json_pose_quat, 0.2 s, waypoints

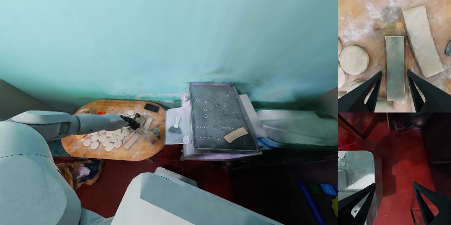R 43 -382 -237, 35 0 -94, 0 -100 0, 89. L 428 509 28, 33 -10 -94, -31 -95 0, 59. Base. Head 18 58. Camera 141 73 925, 50 18 -85, 33 -94 -1
{"right": {"position": [0.043, -0.382, -0.237], "rotation": [0.000, 0.984, -0.002, 0.177], "gripper": 0.089}, "left": {"position": [0.428, 0.509, 0.028], "rotation": [0.025, 0.972, -0.155, 0.172], "gripper": 0.059}, "base": [0.000, 0.000, 0.000], "head": [0.314, 1.018]}

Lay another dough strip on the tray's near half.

{"right": {"position": [0.042, -0.381, -0.238], "rotation": [0.002, 0.984, -0.003, 0.178]}, "left": {"position": [0.426, 0.508, 0.016], "rotation": [0.023, 0.972, -0.156, 0.174]}, "base": [0.000, 0.000, 0.001], "head": [0.313, 1.022]}
